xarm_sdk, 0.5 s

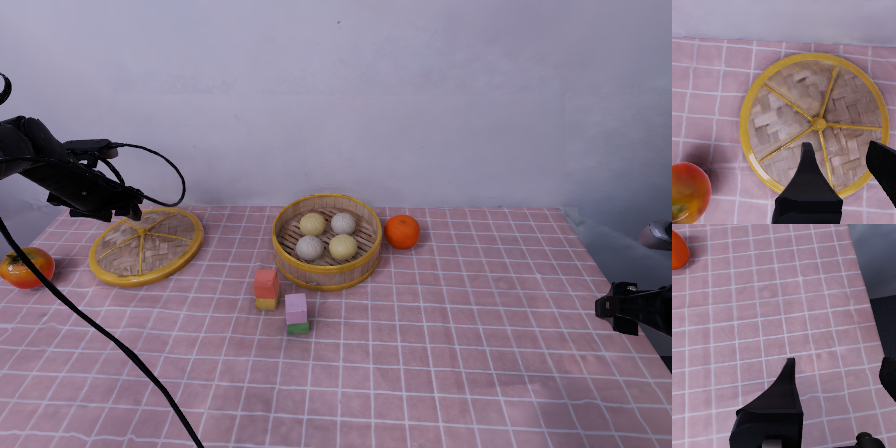R 242 -349 163, 56 -12 -82, -20 -98 1, 70. L 492 415 114, 44 0 -90, 2 -100 1, 48. Camera 13 26 522, 74 -1 -67, -1 -100 0
right.set_servo_cartesian([241.7, -349.0, 162.8, 179.4, -34.6, -10.9])
right.set_gripper_position(594)
left.set_servo_cartesian([492.0, 415.2, 113.9, 179.6, -26.1, 1.2])
left.set_gripper_position(409)

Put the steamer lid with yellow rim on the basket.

right.set_servo_cartesian([241.6, -349.0, 162.5, 179.4, -34.5, -10.9])
right.set_gripper_position(595)
left.set_servo_cartesian([511.0, 413.6, 75.6, 179.9, -26.1, 0.8])
left.set_gripper_position(398)
